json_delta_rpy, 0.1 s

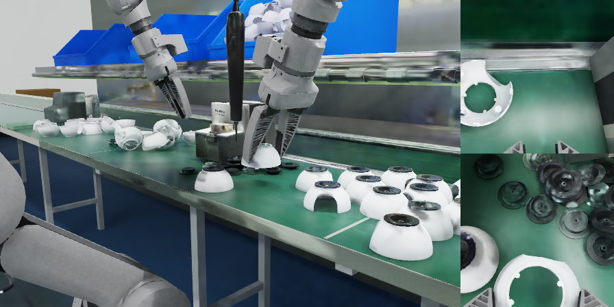R 493 -195 67, 6 43 -90, 99 -14 0, 66. L 606 217 106, 36 -20 -91, -9 -98 18, 23. Camera -73 -722 224, 66 73 -20, 74 -67 -1

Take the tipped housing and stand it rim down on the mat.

{"right": {"position": {"x": -0.4, "y": -0.6, "z": -6.5}, "grip": 0.51}, "left": {"position": {"x": 4.9, "y": 0.6, "z": -1.4}, "rotation": {"roll": 1.9, "pitch": -0.4, "yaw": -0.2}, "grip": 0.20}}
